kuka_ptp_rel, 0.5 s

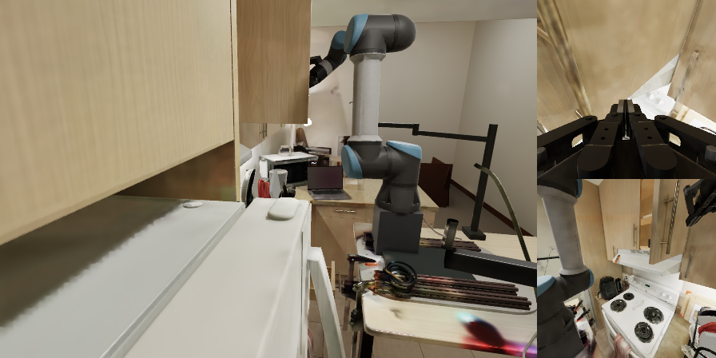R joints -257 -83 80 -55 -43 -131, 407 -356 905, 63 52 -58, 64 -77 0, 1. Camera 254 1135 883, 19 -95 -26, -98 -19 0

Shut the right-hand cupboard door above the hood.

PTP_REL {A1 0.08, A2 -0.04, A3 0.04, A4 -0.14, A5 -0.04, A6 0.17}
GRIP(0.0)
